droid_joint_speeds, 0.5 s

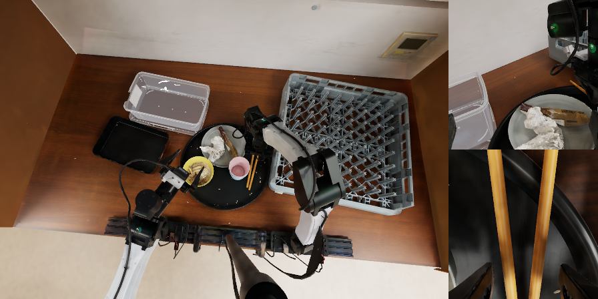R joints 26 116 79 -53 1 37, 327 -86 34, -1 -2 -100, -16 -99 2, 45. L joints -12 1 1 -4 15 12, 220 151 197, 88 -47 -6, -47 -86 -18, 93. Camera 26 31 905, 33 2 -94, 9 -100 1

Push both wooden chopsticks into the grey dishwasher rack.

[0.00, 0.00, 0.00, -0.01, 0.00, 0.00, 0.52, 0.00, 0.00, 0.00, 0.00, 0.00, 0.00, 0.00]
